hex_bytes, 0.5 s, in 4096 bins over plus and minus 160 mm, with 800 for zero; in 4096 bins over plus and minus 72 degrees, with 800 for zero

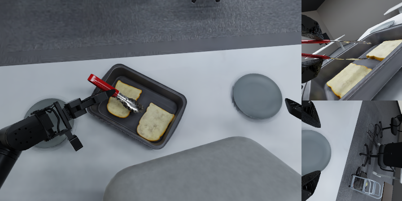R 464 649 246, -36 59 72, 90 1 44, 92. L -147 742 282, 79 29 54, -49 84 26, 41. Camera 870, 0 95 32, 100 0 0

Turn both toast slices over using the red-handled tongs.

8008008008008008000008EF8688A48057FF7F8903
